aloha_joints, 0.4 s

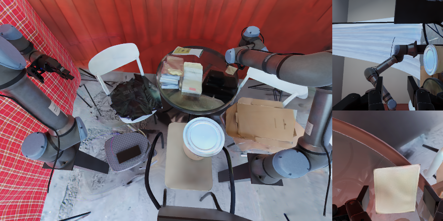R joints -70 -127 -88 -54 90 49, 681 -455 18, 0 0 -100, -51 -86 0, 73. L joints -55 -104 -104 -152 61 -91, 330 473 301, -44 -90 0, 0 0 -100, 36. Camera -141 -25 946, 44 2 -90, 7 -100 1
[-0.956, -1.822, -1.811, -2.653, 1.071, -1.592, 0.41, -1.223, -2.224, -1.540, -0.943, 1.574, 0.863, 0.83]

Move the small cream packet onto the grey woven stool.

[-0.956, -1.822, -1.811, -2.653, 1.071, -1.592, 0.41, -1.221, -2.238, -1.548, -0.924, 1.574, 0.864, 0.83]
